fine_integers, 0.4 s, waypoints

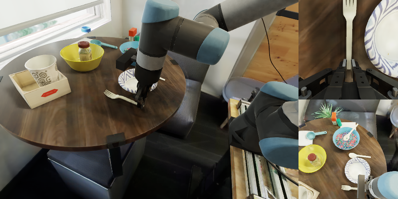R 409 128 27, 9 0 -100, 0 -100 1, 8. Camera 279 500 393, 20 -72 -66, -93 -35 10
40945,12836,2686,31333,25,1435,832

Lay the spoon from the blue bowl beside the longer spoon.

40687,12953,3886,31334,32,1356,2332
